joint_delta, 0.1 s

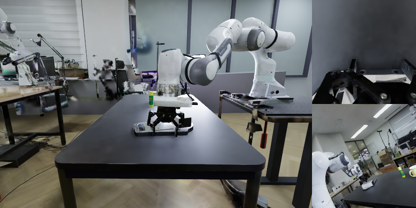R joints 37 77 -4 -47 4 127 120, 651 455 7, 6 2 -100, 100 7 6, 84. Camera 670 1098 289, 3 -97 -22, -100 -3 -1

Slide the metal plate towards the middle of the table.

R485493502490506473492501
